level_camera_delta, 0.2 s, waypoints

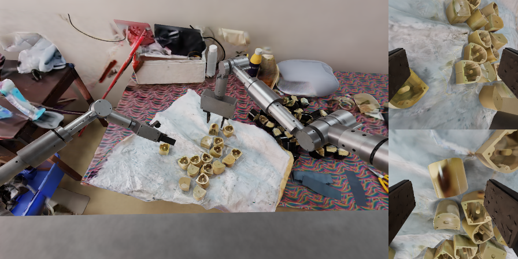R 105 701 551, -1 100 -5, 90 -1 -43, 63. L -111 677 438, 74 67 4, 52 -54 -66, 78. Base. Camera 798, 0 81 59, 100 0 0

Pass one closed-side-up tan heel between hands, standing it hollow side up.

R500507500496490501499 L501500499497499497501 B500500500
